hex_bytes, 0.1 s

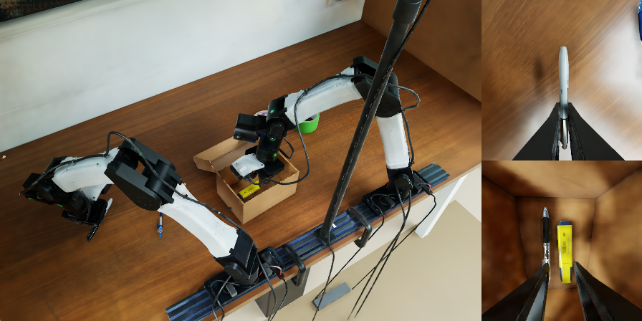R 53 994 754, -17 98 -10, -57 -2 82, 36. L -382 1001 623, 12 97 22, 97 -7 -24, 10. Camera 1045, 0 77 64, 100 0 0

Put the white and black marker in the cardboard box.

8148147AB7F380B81D9D68278567DC7F77F681EFFF
